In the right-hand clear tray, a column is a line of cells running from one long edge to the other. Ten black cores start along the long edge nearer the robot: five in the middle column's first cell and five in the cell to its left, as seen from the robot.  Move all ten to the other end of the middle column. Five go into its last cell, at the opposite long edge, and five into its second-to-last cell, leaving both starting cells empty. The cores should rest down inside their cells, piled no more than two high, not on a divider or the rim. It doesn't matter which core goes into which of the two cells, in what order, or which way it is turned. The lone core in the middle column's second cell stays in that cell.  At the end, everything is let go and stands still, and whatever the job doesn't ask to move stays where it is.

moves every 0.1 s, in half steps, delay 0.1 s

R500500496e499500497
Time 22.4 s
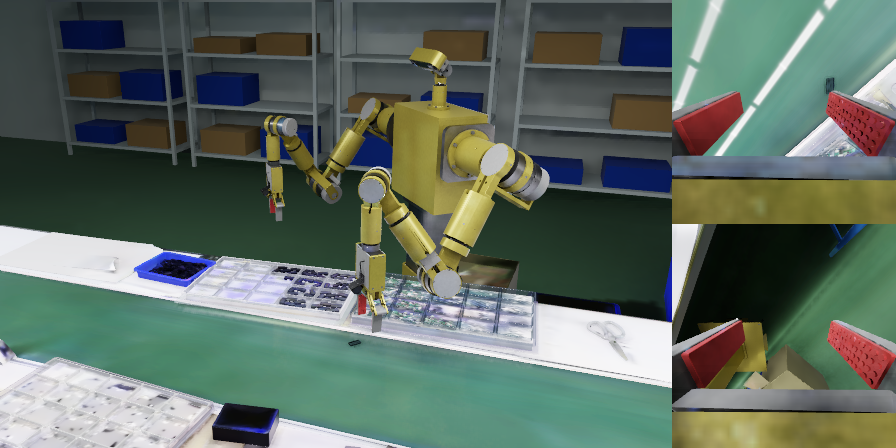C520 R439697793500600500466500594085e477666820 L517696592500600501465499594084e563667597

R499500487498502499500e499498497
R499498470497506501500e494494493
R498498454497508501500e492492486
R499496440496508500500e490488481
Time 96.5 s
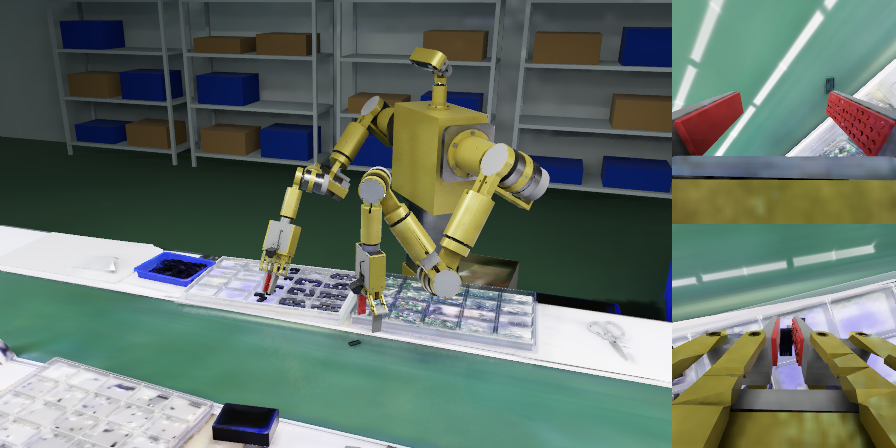C520 R445709666475587457413499549013e478649777 L517696592500600501465499594084e563667597

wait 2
R502506501
R506512502
R504516501
R499516502
R499512502e511514498
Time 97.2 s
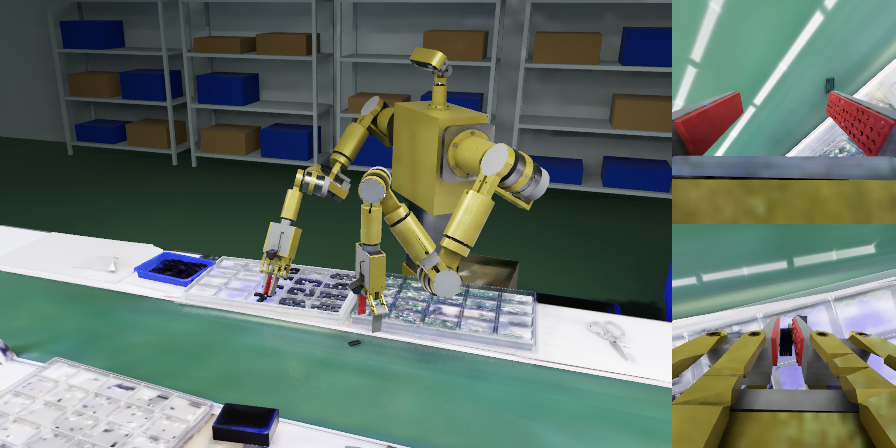C520 R446711666475587457413500549013e479650778 L517696592500600501465499594084e563667597

R500508500e512514496
R503506499500500500508
R502502501500500500508
R500500500500500500507
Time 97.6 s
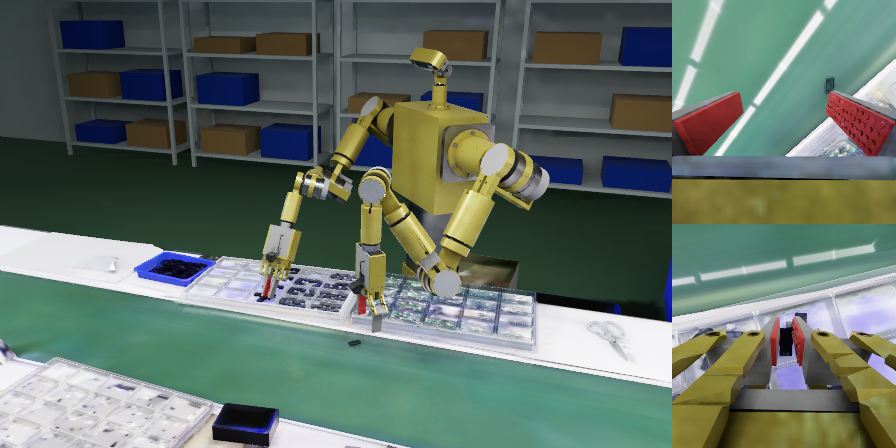C520 R445713667475587457413499549016e480652778 L517696592500600501465499594084e563667597

hold
hold
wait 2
R500490500
R500480500
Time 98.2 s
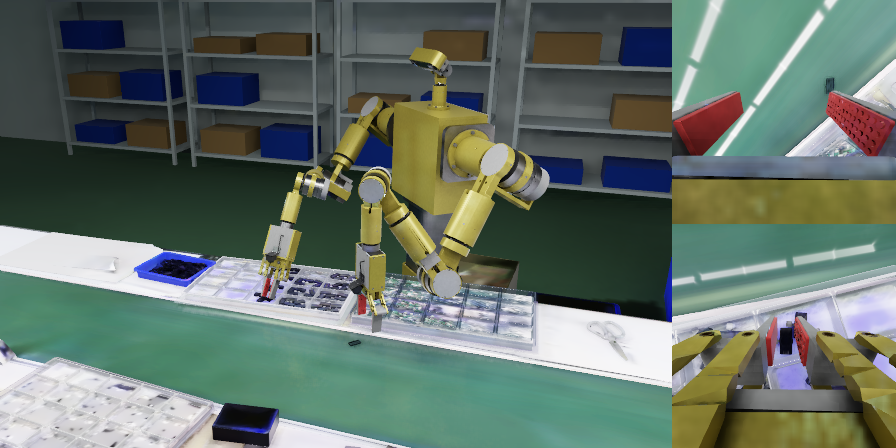C520 R445713667475587457413499549019e480652778 L517696592500600501465499594084e563667597

R501456498500500500508
R503436497500500500508
R501460496498500499506
R499490497
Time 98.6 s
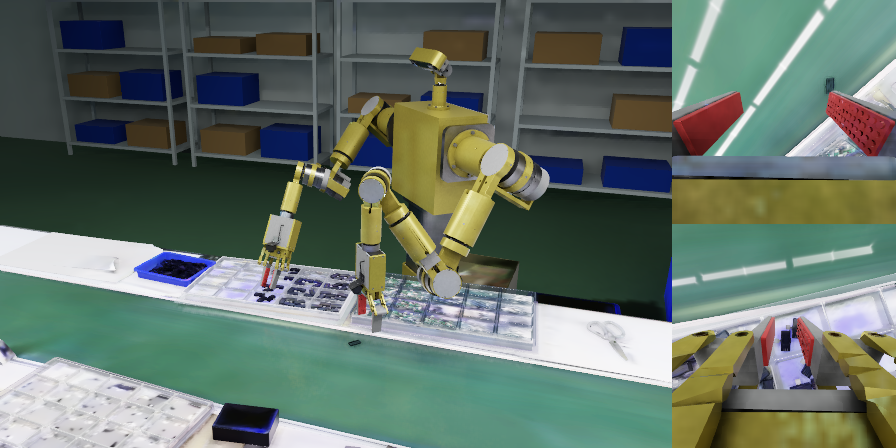C520 R446704667475587457413499549025e479649776 L517696592500600501465499594084e563667597

hold
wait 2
R500502506502504501500e502504501
R499510519503510499500e506512502
R498518538505520498500e512522507
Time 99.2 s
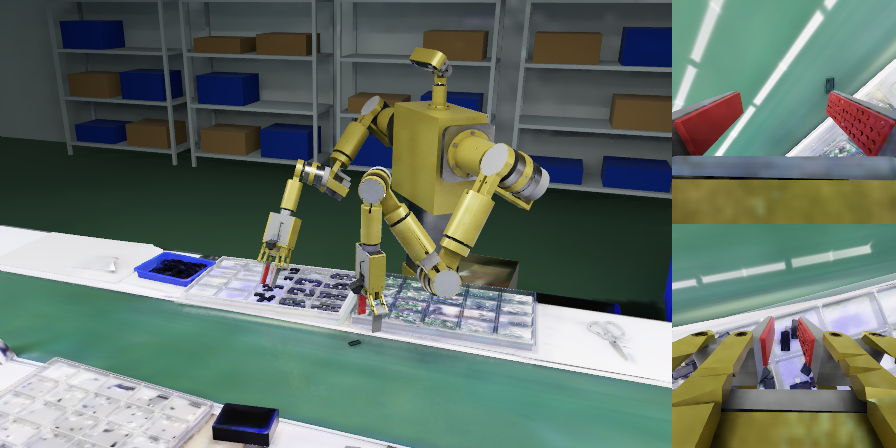C520 R445703668474587458414499551026e479649776 L517696592500600501465499594084e563667597

R499522558507530498500e518530509
R501522571505538498500e524538511
R498522583504546500500e527544513
R500520594504552500500e532544512
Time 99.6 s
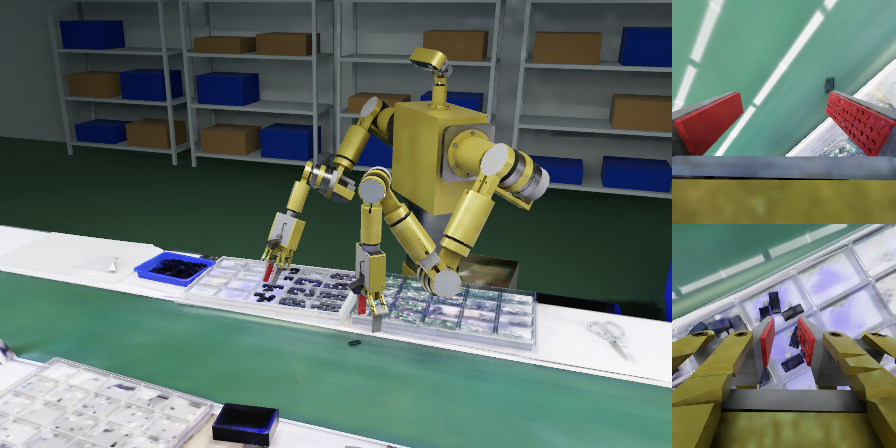C520 R445707681466589470430498572026e483656778 L517696592500600501465499594084e563667597

R504516602502556501500e535546515
R502510606501558503500e537544516
R506506607499558504500e537542514
R512502603496556505500e537538516
